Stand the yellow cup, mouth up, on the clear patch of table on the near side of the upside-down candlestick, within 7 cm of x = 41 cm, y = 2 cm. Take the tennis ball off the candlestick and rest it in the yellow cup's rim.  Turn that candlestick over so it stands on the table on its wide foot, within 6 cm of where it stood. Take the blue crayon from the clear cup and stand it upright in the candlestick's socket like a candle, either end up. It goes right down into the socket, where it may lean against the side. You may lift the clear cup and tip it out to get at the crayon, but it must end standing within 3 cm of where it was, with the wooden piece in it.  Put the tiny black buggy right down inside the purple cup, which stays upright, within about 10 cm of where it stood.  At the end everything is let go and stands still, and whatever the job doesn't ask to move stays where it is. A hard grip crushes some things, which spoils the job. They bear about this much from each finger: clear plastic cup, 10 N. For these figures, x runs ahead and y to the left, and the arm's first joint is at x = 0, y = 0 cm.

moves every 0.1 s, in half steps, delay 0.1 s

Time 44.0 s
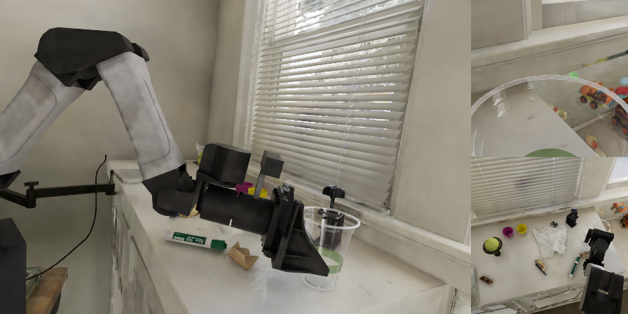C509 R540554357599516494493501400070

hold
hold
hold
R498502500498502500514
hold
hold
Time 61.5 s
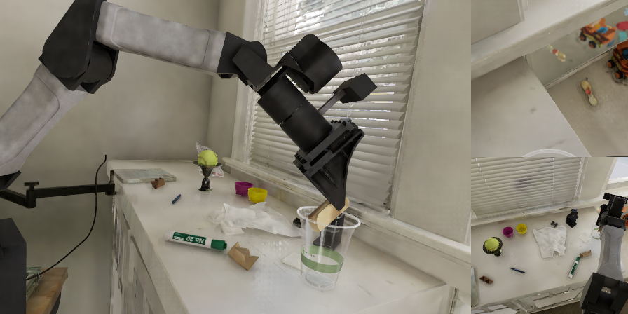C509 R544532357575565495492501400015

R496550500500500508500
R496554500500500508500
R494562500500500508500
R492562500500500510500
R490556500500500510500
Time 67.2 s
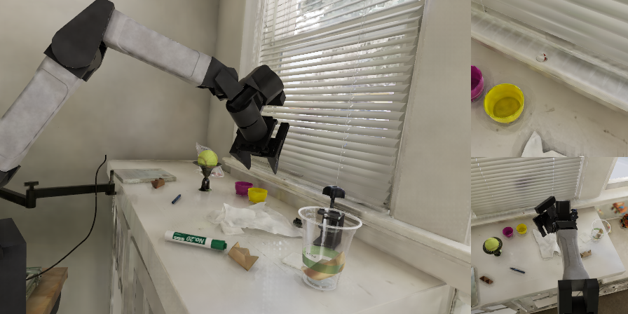C509 R520533428543558569585499448070

R477508541500478504500
R479508533502480504500
R481508530502482506500
R483508530502484504500
R483508532500484504500
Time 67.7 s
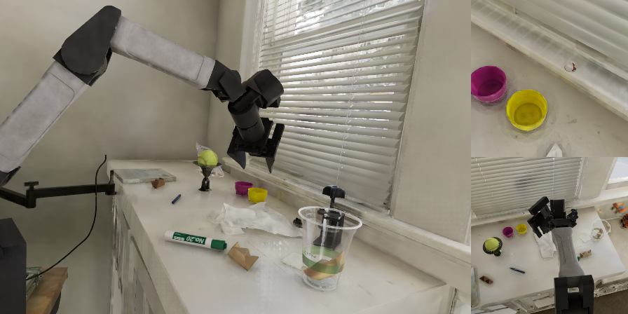C509 R518534434536558573590498457070

R479508531500484504500
R481506532500484504500
R483506528502486506500
R486506520502488506500
R488506516502492504500
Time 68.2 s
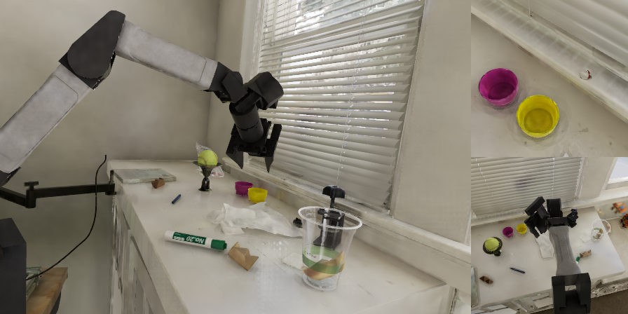C509 R516534438531558575593498463070

R488506512500492504500
R488506512500494504500
R488506512502494504500
R490504512502494504500
R490504510502494504500
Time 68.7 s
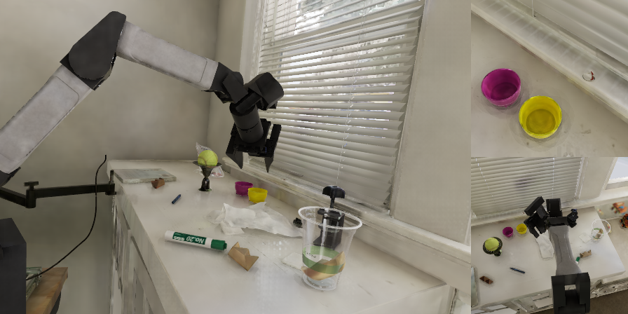C509 R516534438530558575593499464070

R492504508
R496502504
hold
R502496500
R502496500
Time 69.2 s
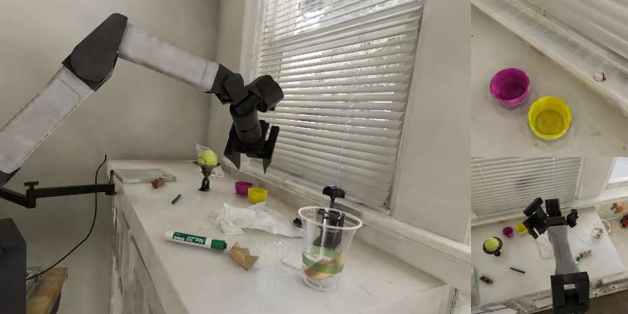C509 R514535440527558577594501466070

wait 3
R506510510
R509518522
R517532542
R521540555
R528544565
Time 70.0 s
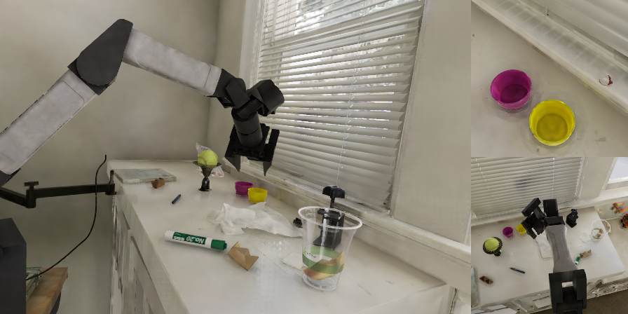C509 R515539445524559577595502469070

R536542565500506496500
R544538561502510492500
R547530553502512490500
R541520535502512490500
R541514527502512490500
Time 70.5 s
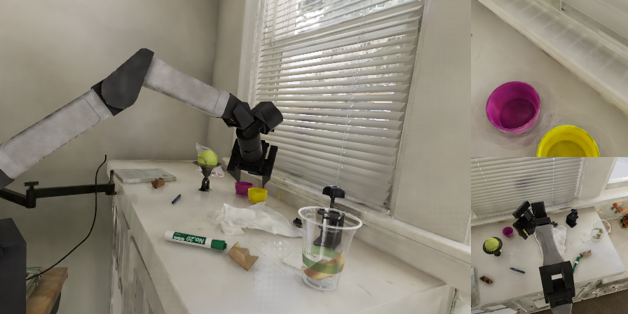C509 R517550457521560577596504471070

R539510523502512490500
R537510521502512490500
R532506515500510492500
R526508513500510494500
R524510511500508494500
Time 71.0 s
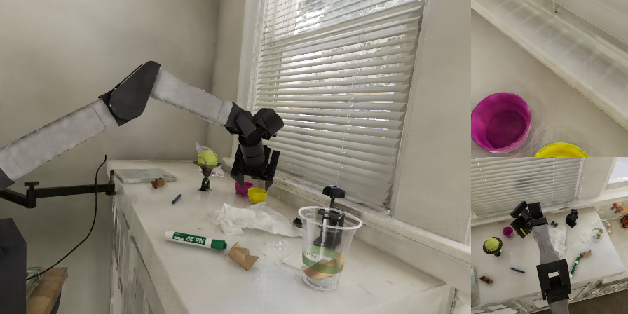C509 R520552461523559578595503470070

R520516508500508496500
R520518506500508496500
R518522508500508496500
R516526508498508498500
R514528508498508500500
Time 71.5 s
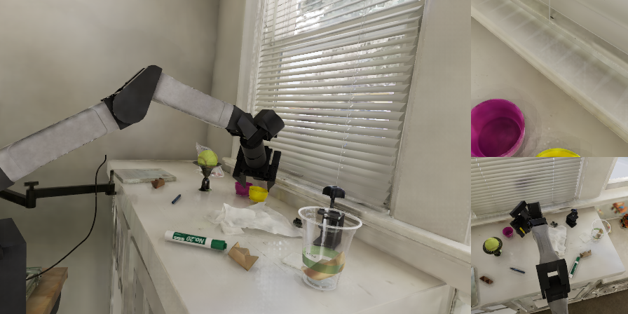C509 R521553462524557578595501470070

R512526506498508500500
R508520502498510500500
R512510500498510498500
R514504496498510498500
R514504496498508498500
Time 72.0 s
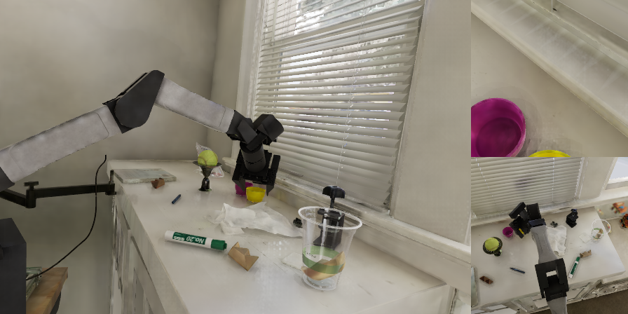C509 R521556463524558578595502470070

R512504496500508496500
R510502498500506496500
R506504498
hold
hold
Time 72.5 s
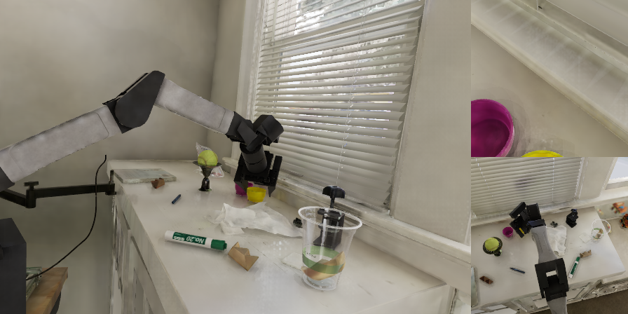C509 R523557463528558576594500466070

hold
R496496500
R498492500
R498492502
R498492502
R500492502
R500492500
R500492500500498500495
R500492502500498500495
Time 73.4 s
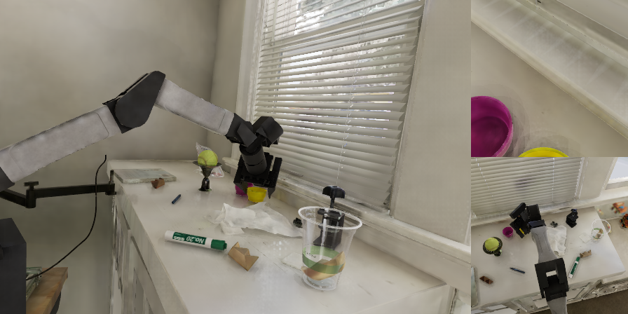C509 R523558463528559576594500466068

R500492500500498500495
R500492500500498500495
R498494500500498500495
R498496500500498500495
R498500500500498502495
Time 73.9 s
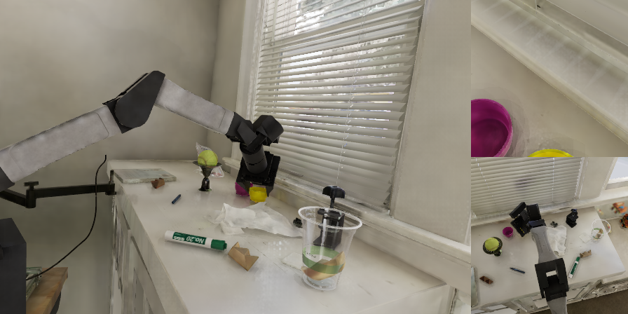C509 R523557463528559576594500466057

R498498500500498502495
R500498500500498500495
R498506500500498500495
R496514500500500502495
R496494500502500500508
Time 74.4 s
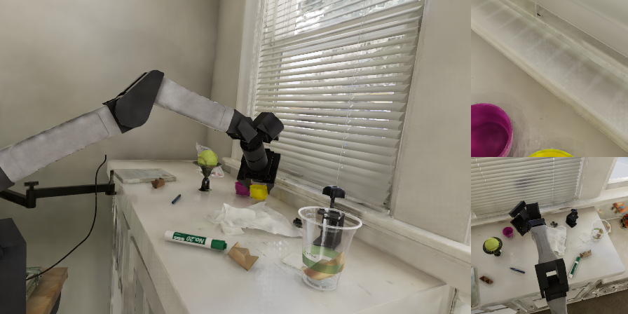C509 R523555463528558576594499466056

R498474500504500498500
R492446498506500494500
R484418498508502490500
R462394491508506490500
R448368489510510486500
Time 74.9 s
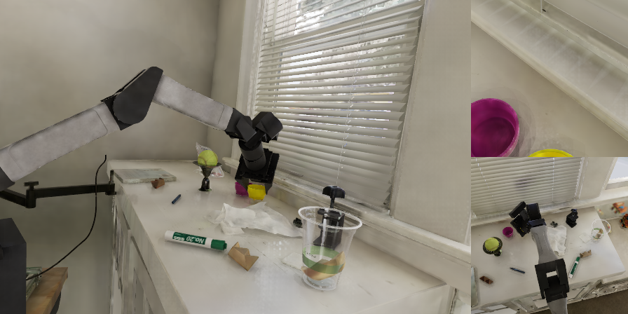C509 R519553461527560576594501466056

R440372491512514484500
R440388491510518482500
R442414489508522486500
R442440481506526490500
R441454477504528492500
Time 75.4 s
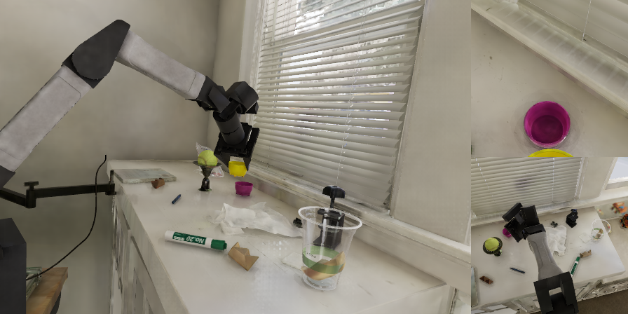C509 R503537458531557576592500462056

R441456473504528492500
R468456483506524490500
R468456483508524488500
R460464481508524490500
R439476472504526494500
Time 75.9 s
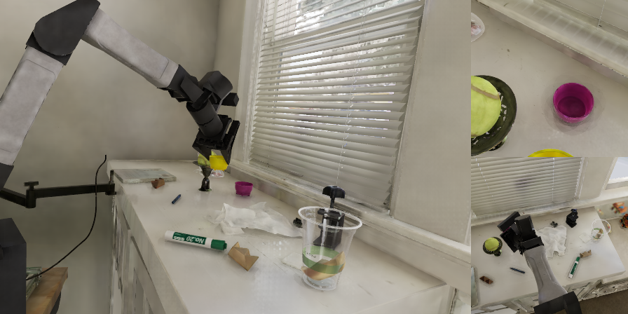C509 R489535454537559572589500454056

R458474483506522492500
R460476485506522490500
R459484479508524490500
R443496471506528494500
R461490479506524494500
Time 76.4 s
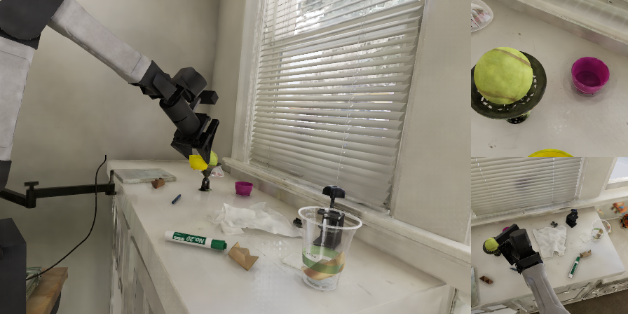C509 R476535451541560568586501448056

R464490483508524492500
R464498481510526490500
R445512473508526494500
R462504481508522494500
R470506485508522492500
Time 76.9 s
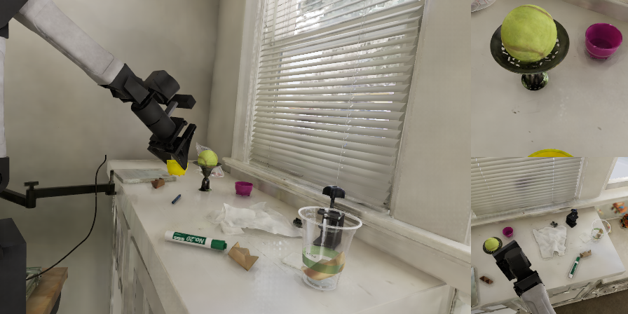C509 R461541446545563564581501442056

R470512483510526490500
R461522479510524492500
R464530483510522494500
R484524488510522492500
R496518494512522490500
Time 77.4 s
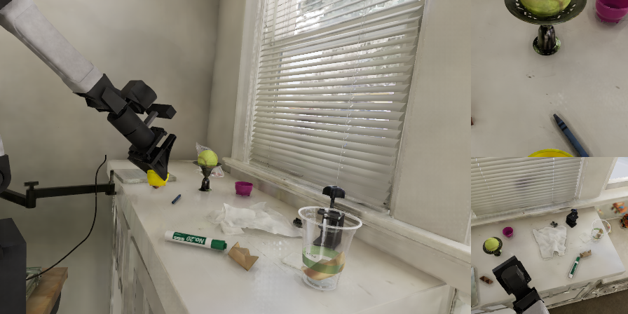C509 R452548443548564560578501437056

R502508496512518490500
R510504500512516490500
R514502502512514490500
R514506502512512490500
R512512500510510492500
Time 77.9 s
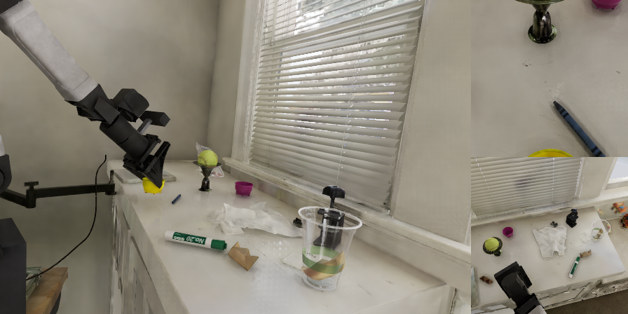C509 R450552442552562559575501434056

R510516498508510494500
R510520498506510496500
R510520498506508496500
R508518498504508496500
R508514496504508496500
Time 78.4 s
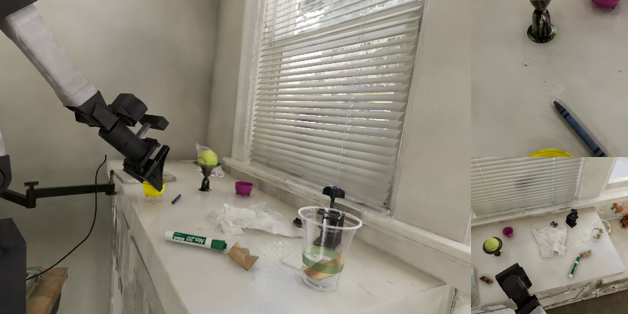C509 R450555443553561560575501433056

R508508496504508496500
R508506496504508496500
R508506496504508496500
R506506494504508496500
R506508494504508496500
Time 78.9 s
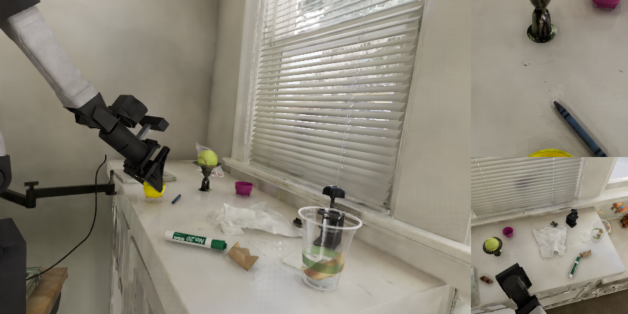C509 R451555443553560560574501433056

R506506496502508498500
R506502498502506498500
R504496502
R502496502
hold
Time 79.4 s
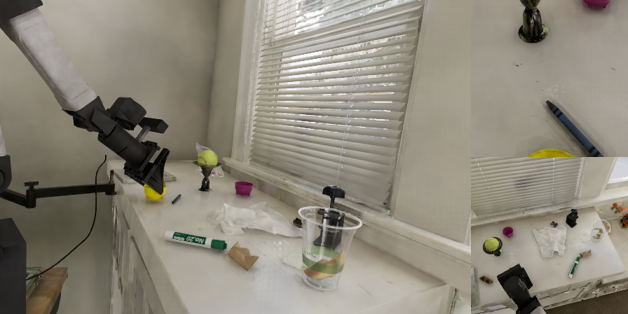C509 R452556442556558559572501431056

hold
hold
hold
R498500498500500502517
R498500498500500502517
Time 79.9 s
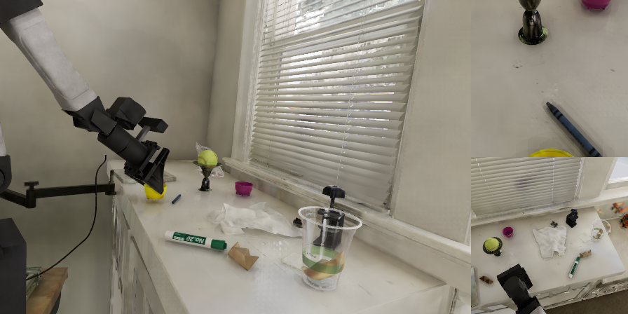C509 R452556442556558559572501430063

R498500498500500500510
hold
R496484496504498498500
R496466494508500494500
R500440498510498492500
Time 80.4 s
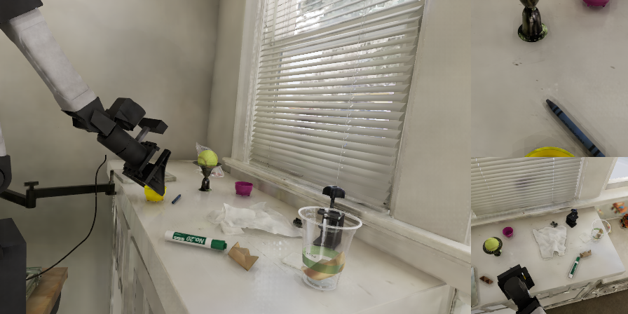C509 R451556442556558559572501430074

R504420504512498490500
R517416520506498496500
R531416537498496502500
R550412563490494510500
R558424575482490516500
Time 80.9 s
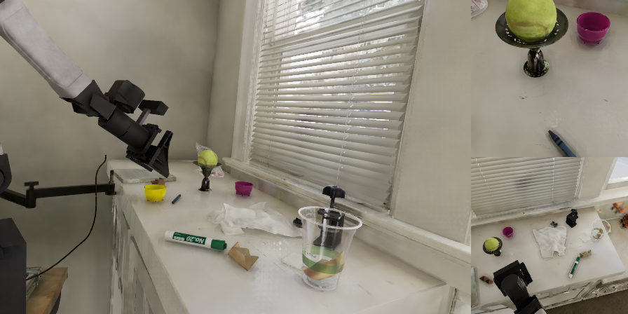C509 R456539448559551563572502430074

R556448575469488523500
R550466565463486529500
R545472555461486531500
R539474547461486531500
R527484531463486529500
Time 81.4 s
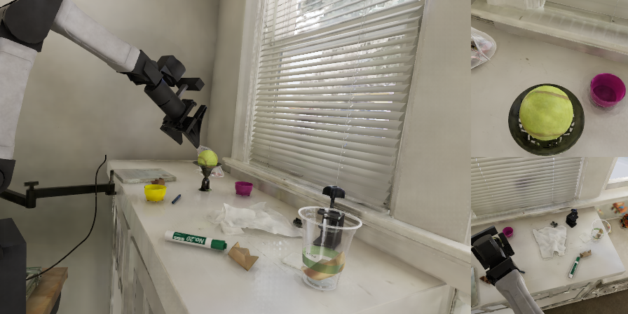C509 R471523469552562559574501433074

R516492518465488527500
R496512492469490523500
R487524476476492519500
R479530467480492517500
R487520476488494514500
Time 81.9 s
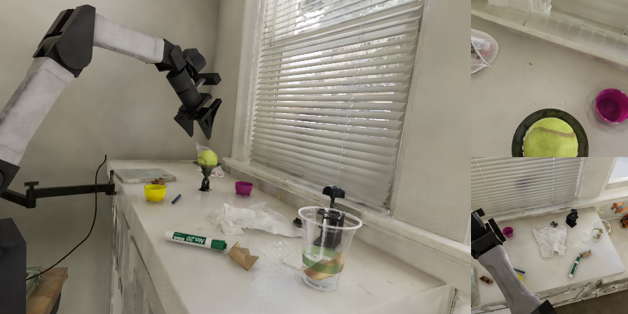C509 R474521473545573552576500435074

R494512486492494510500
R498506490496494506500
R502504494496496504500
hold
hold
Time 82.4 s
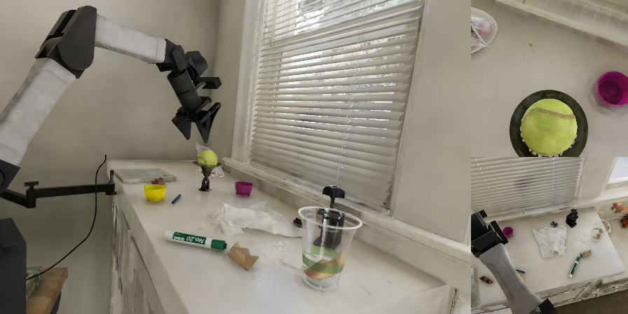C509 R473523471541576550577500437074

hold
hold
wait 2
R508510510
R514524518
R523540531
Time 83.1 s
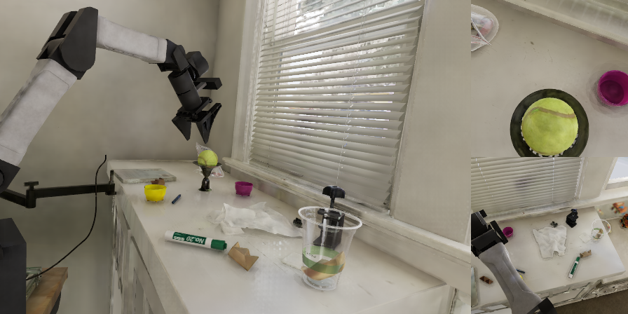C509 R474524472540577550578500437074

R531550539
R529532537506500496500
R529520537508500494500
R529508537512500492500
R531502539512500490500
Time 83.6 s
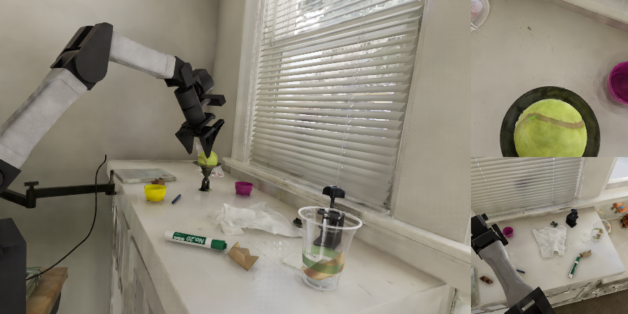C509 R476534475537581546578500437074

R529506537512500490500
R527506535510500492500
R525504531510500492500
R525502529510500492500
R519496524510500492500
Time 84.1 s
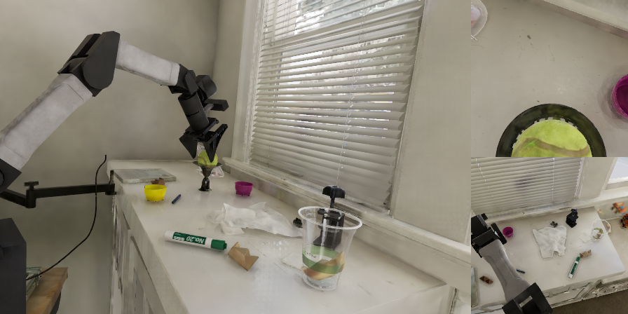C509 R478538478537580548578501438074

R521496525508500492500
R521496527508500492500
R523500527508500492500
R517500520508500494500
R516498516508502494500
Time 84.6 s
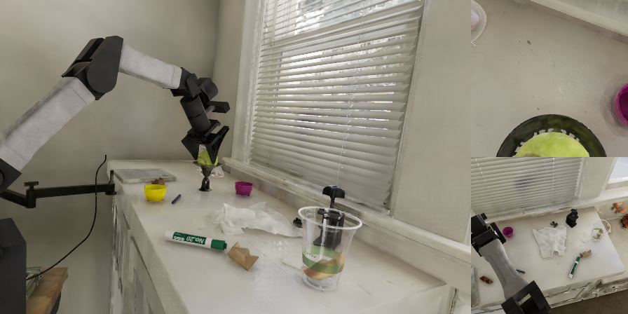C509 R480540480538579548578500438074

R514492516508502494500
R514490516508502494500
R514492514508502494500
R514492514508502494500
R512492512506500494500
R508496508
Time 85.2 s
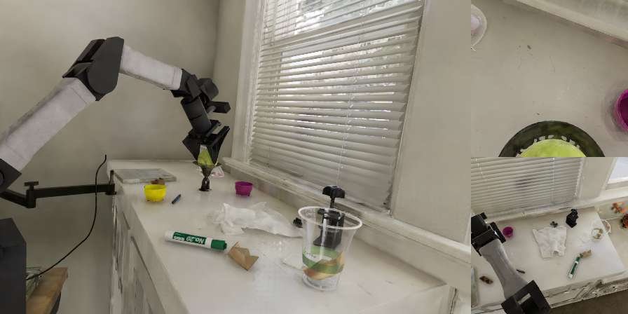C509 R481539481539578550578501438074

R504500504
hold
R500504498
R500504498
R498506496
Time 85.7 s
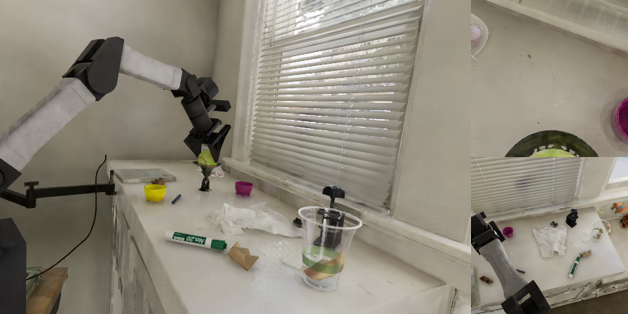C509 R482538483540576551578501438074

R498504496
R498502498
R498502498
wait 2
R498502498500502500495
R498502498500502500495
R500502498500500500495
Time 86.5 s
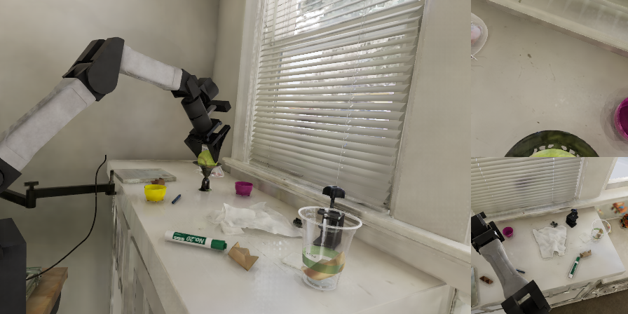C509 R482538483540576551578501438067

R500502498500500500495
R498502498498500500495
R498502498498500500495
R498502498500500500495
R498502498500500502495
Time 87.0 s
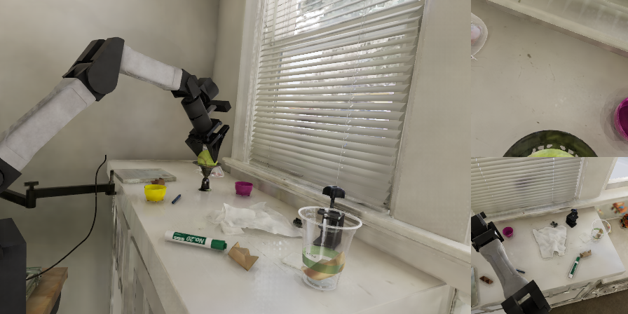C509 R482538483540576551578501438061

R496482498502500498507
R496460494506500496500
R492430488510500492500
R488400484514500488500
R475388467514500488500
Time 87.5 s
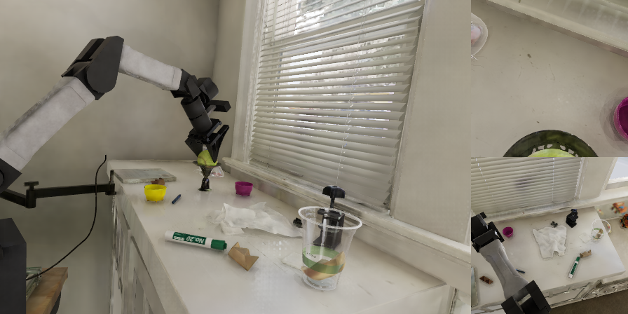C509 R481538481540576551578501438061

R467380455516500486500
R455398441514502488500
R454420437512502490500
R459440445510502492500
R459454445508500494500
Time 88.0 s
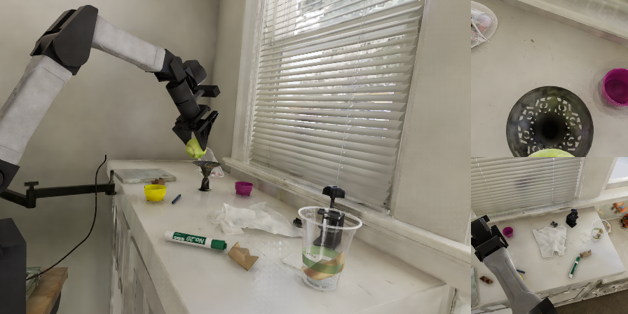C509 R472529470541575552578501438061

R459458445508502494500
R459458443508502494500
R459454441508502494500
R459452441510502494500
R459458441508502494500
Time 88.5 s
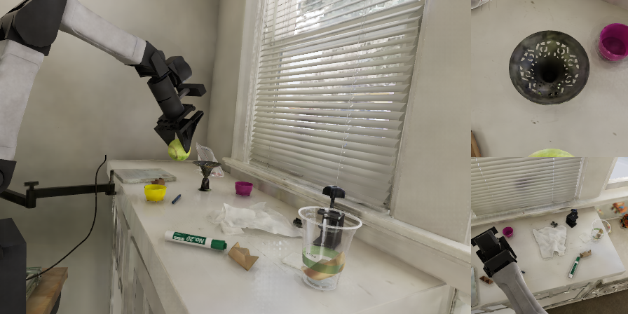C509 R462529457539578549578500438061

R459470441508502494500
R459482441506502496500
R471486455506502496500
R483506470506502494500
R491526480508502494500
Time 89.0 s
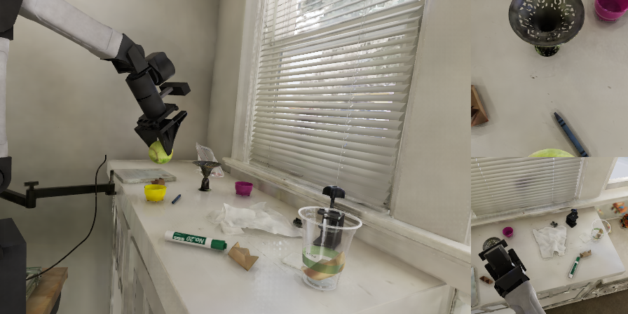C509 R453531444538579548578500437061

R496518488508502494500
R504520500510502492500
R516508514514502488500
R518514518516502488500
R516506516514500490500
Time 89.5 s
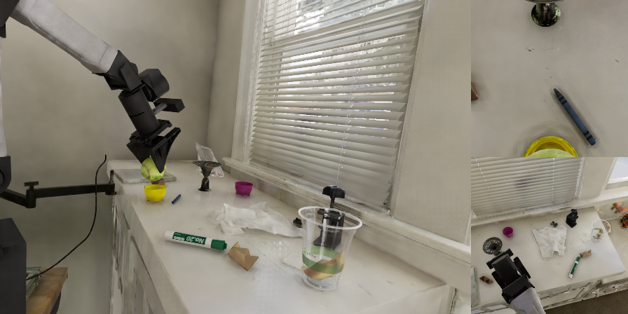C509 R449544440537581546578500437061

R518500518514500490500
R518498518512502490500
R516502516510502492500
R514504512508502494500
R512506512508500494500
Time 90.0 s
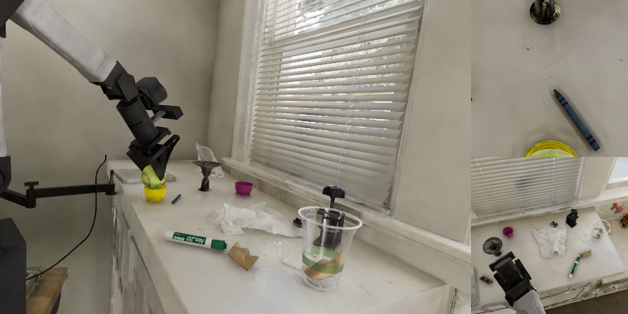C509 R450547441538579548578500437061

R512504512506500494500
R510504510506500496500
R512504510506502496500
R510504510504500496500
R510502508
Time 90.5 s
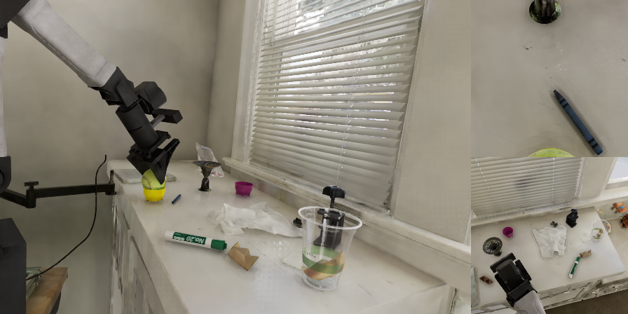C509 R451550441539578549578500437061

R510498508
R506496506
R506496504
R506496504
R506496504
R506496504
R504496504
